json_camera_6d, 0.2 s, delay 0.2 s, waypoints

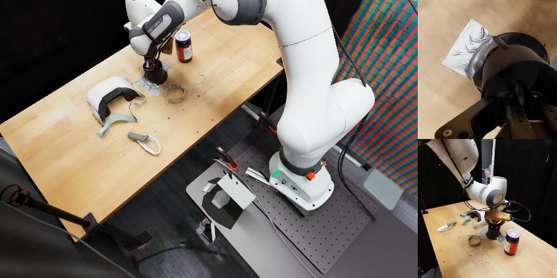R -242 -295 1136, -7 46 89, -1 89 -46, 9. Camera 913, -1 -46 -89
{"arm": {"position": [-0.242, -0.295, 1.136], "rotation": [0.998, 0.036, 0.056, -0.007, 0.888, -0.460], "gripper": 0.009}}

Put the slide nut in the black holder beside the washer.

{"arm": {"position": [-0.240, -0.294, 1.133], "rotation": [0.998, 0.034, 0.052, -0.006, 0.888, -0.459], "gripper": 0.000}}
